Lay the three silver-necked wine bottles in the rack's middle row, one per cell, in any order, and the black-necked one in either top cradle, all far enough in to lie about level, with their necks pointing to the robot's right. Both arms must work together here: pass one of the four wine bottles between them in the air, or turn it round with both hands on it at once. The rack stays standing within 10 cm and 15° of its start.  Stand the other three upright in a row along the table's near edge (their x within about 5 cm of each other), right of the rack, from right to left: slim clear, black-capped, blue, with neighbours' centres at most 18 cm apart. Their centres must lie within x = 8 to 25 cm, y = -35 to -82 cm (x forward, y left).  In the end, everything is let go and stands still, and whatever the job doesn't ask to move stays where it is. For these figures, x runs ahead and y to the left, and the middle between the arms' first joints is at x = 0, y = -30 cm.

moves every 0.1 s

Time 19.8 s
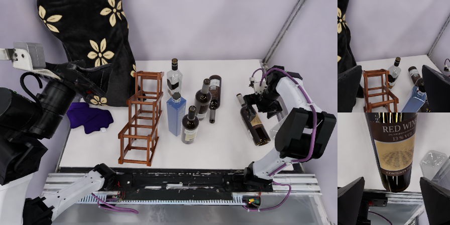C560 R593687352502600506599497512083 L448579339534486593590477464084

R504507498495494500500
R504508499495494500500
R504508499495494500500
R503505499496495500500
R502502498497496500500
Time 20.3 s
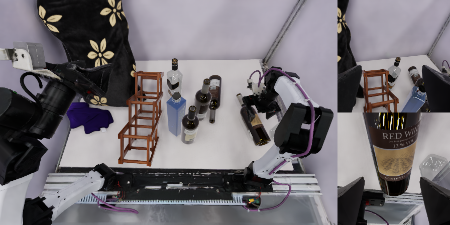C560 R593690352501600502599498516083 L448579339534486593590477464084

R502500498498497500500
R502499498498497499500
R502499498498497499500
R502499497498497499500
R501500497498498500500
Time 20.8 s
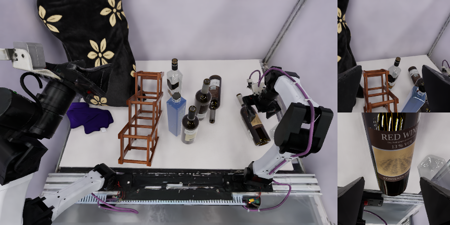C560 R594690353502600502598498517083 L448579339534486593590477464084

R501500496
R500500497
R500500498
hold
hold
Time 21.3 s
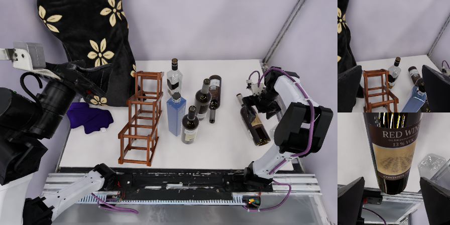C560 R594690352502600500598498519083 L448579339534486593590477464084

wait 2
R502509497
R503517493500500501500
R503527493
R501533494
R500533500
R500533504
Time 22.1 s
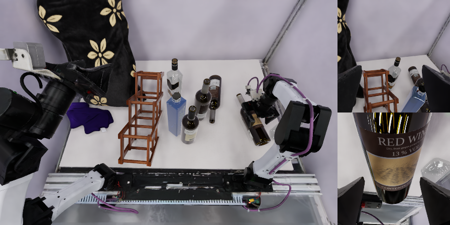C560 R594698349501600498598500518083 L448579339534486593590477464084

R499532504
R499531504
R499522503
R499514503
R499508502
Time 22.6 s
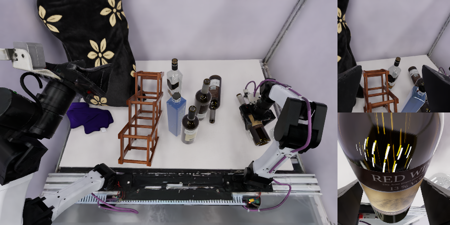C560 R595705350501600499598499518083 L448579339534486593590477464084

R498506500
R498506498
R498506497
R498505497
R498502499
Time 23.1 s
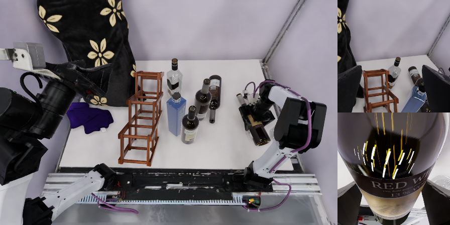C560 R595707350501600499598499519083 L448579339534486593590477464084

R499500501501499500460
R499499501500499500460
R500499501500500500460
R500499501500500500460
R500499500500500500460
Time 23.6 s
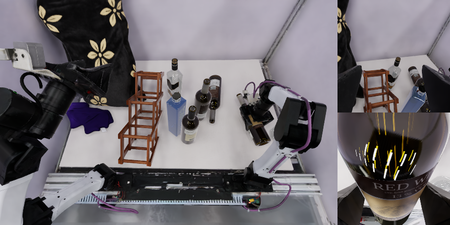C560 R594707350501600499598499519074 L448579339534486593590477464084

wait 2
R500488500
R501476500501500499490
R501468501
R501460502
R501464504503500499490
R501470503504500498490
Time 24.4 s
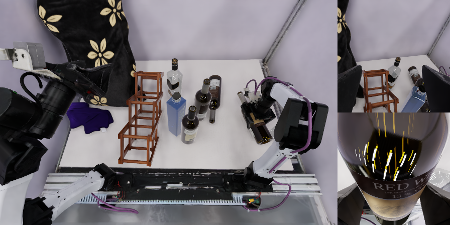C560 R595702350501600498598500519074 L448579339534486593590477464084

R501478500503500499490
R501482499
R501483501503500499490
R501483502503500499490
R501484503504500499490
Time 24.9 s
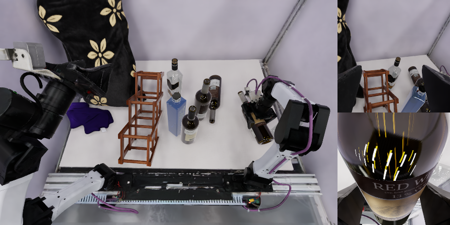C560 R594699349501600498598500519074 L448579339534486593590477464084

R502488504503500499490
R501494503
hold
R500503500
R500503500
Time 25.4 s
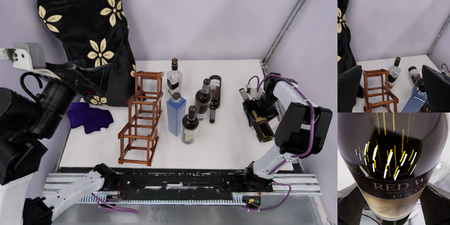C560 R595696350501600501598498519074 L448579339534486593590477464084

R500503500
R500503500
R500503500
R500503500
R500503500
R500503500
R501503500
R493497504501504502490 L507506508500499496500
R485491508502507505490 L513511516499498493500
R475483516504511508490 L519518521499497487500
R467476522506514511490 L521518521500496483500
R463476523506514512490 L517512518501495481500
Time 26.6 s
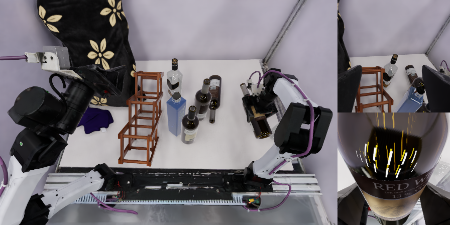C560 R591691355499600506599501512074 L455588345532489594589470466084

R461477524505515514490 L512507512503494479500
R462477525504515516490 L508503509504493477500
R462475528504516517490 L510506507504494476500
R470481521503512514490 L505501505503495481500
R470480523504512514490 L505501505503495480500
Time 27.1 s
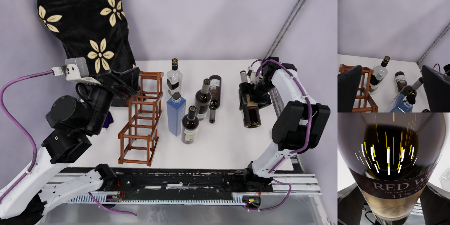C560 R582683365488598514599512498074 L461595349525483595584454470084

R469478525504511515490 L505502504503495480500
R466474532505513516490 L511511505501496479500
R470478528505510514490 L509509503501497484500
R469477529506510515490 L509507504501496482500
R469476529505510516490 L510509504501496481500
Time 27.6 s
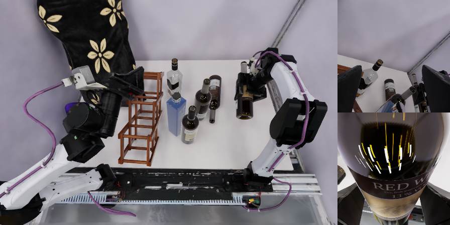C560 R575676374480596520597522488074 L465599351516478596575440474084

R467472535506511518490 L514514505500496480500
R471476530506509515490 L511512505500497485500
R469474530507509516490 L511510506500496484500
R468472530507509517490 L511509505501496482500
R465467538508510518490 L515513506501496480500
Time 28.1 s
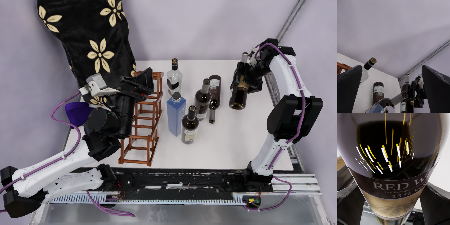C560 R569670384473592528592533478074 L471606354508477597565428478084

R470471533508508516490 L511510503501497484500
R468470532508508517490 L510508505501497484500
R467469532508508518490 L511508506501497483500
R465464539509509519490 L513509508501497480500
R468468533509506517490 L512510506501498485500
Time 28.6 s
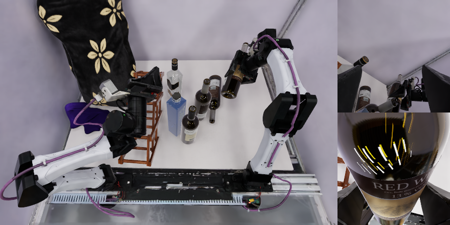C560 R563663395467587536585544470074 L477611358499477597553417480084

R466465532509506517490 L511509506500498486500
R464463531509507518490 L507505506501498486500
R461457537511508520490 L509504508501497484500
R466463531510506518490 L508503506501498488500
R464461530511506518490 L505499506502498490500
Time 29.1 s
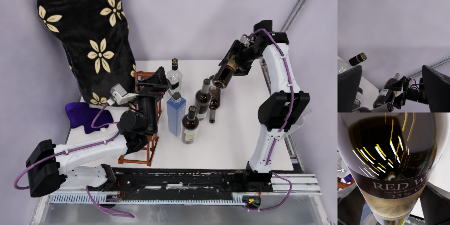C560 R555656404462582543576555464074 L480616361492478597543411483084

R462458531511507518490 L501492504503499489500
R457452534513508520490 L501491505503499489500
R462456530513505517490 L502492505502499492500
R460453527513505518490 L502492503501500495500
R459451525513506519490 L501492501501500496500
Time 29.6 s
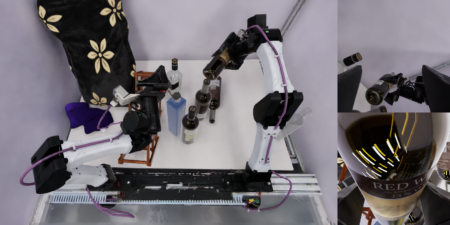C560 R546649410458576550565564459074 L481616362489477597536408482084

R455447527513508520490 L500492501
R461451523513506518490 L500493501
R459447519513506517490 L501493501
R459446514513507517490 L501495501
R457442512513508518490 L501498501
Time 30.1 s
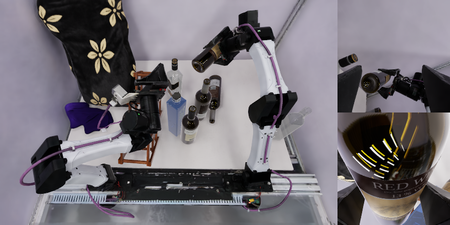C560 R534642414453570554552571453074 L481613362488476596532407481084

R464445511514506516490
R464441503514506516490 L502502501
R465436496514506516490 L502502501
R463431489513507516490 L502502501
R469429490515505514490
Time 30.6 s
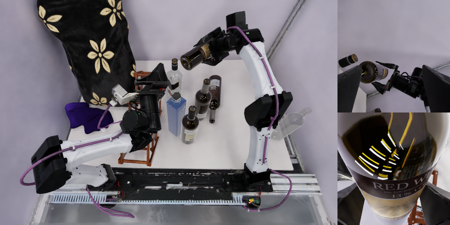C560 R523639412452568555542573447074 L481614363488476596533407481084

R478431494517503513490
R488438499517503511490
R484438495516504512490
R474436487515505514490
R465431480514506516490
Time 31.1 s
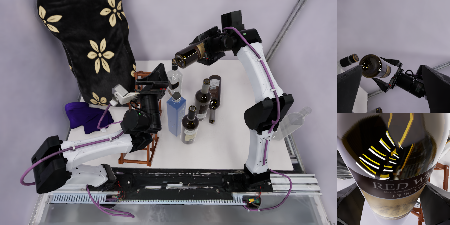C560 R517635409452567557536574444074 L481614363488477597533408482084

R467430482516503515490
R476431490518502514490
R489439499518502512490
R486442496515504513490
R476440488514505515490
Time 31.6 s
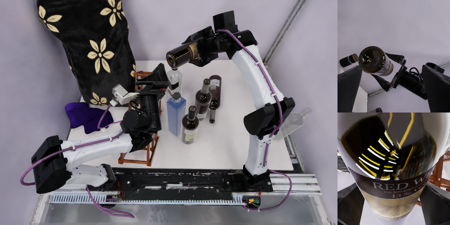C560 R510630404451564559531576443074 L481614363489477597533408482084

R467434479514506517490
R469433480515504517490
R478432487517502516490
R491436498517503515490
R487442494515505515490
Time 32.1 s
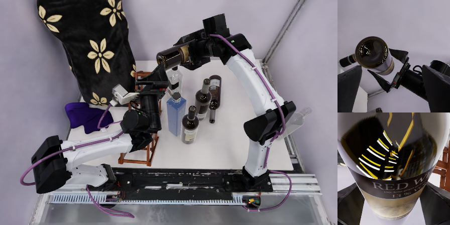C560 R501626397449562559526577442074 L481614363489477597533408482084

R477445485512506515490
R469444476510507516490
R471440478512504516490
R473441477511504517490
R482445482510506516490
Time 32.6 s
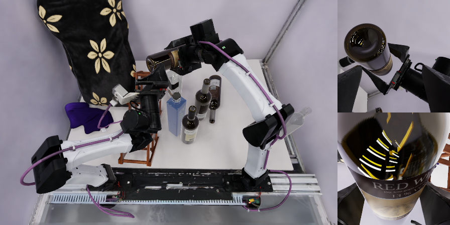C560 R491625389449562559522576439074 L481614363489476597533408481084

R485449486510508515490
R487451489510508514490
R486452487510505514490
R488451489510504514490
R492451491510504514490
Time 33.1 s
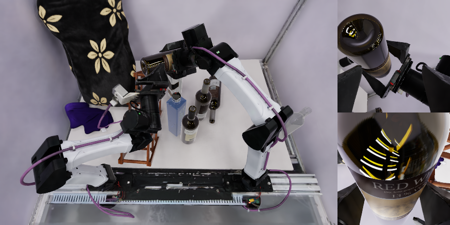C560 R487625385451563560517575436074 L481614363489476597533408481084

R493450492511505514490
R493450492511504514490
R492450491511504514490
R492450491511503514490
R495450494511503513490
